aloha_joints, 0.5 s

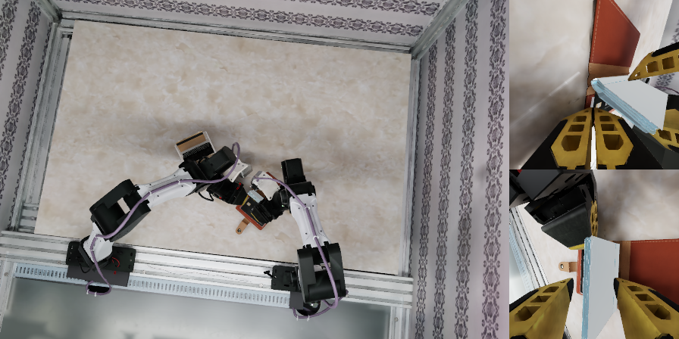R joints 14 88 44 -44 -33 -37, 201 -153 45, -12 53 -84, 77 -49 -41, 52. L joints -46 120 71 -16 40 -34, 214 -93 17, -27 -65 -71, -28 -65 71, 0. Camera 55 -150 1451, 18 2 -98, 11 -99 0
[-0.794, 2.103, 1.238, -0.287, 0.701, -0.590, 0.00, 0.252, 1.529, 0.764, -0.761, -0.584, -0.641, 0.56]

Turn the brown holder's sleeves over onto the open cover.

[-0.792, 2.102, 1.226, -0.297, 0.689, -0.594, 0.00, 0.250, 1.524, 0.772, -0.758, -0.588, -0.637, 0.56]
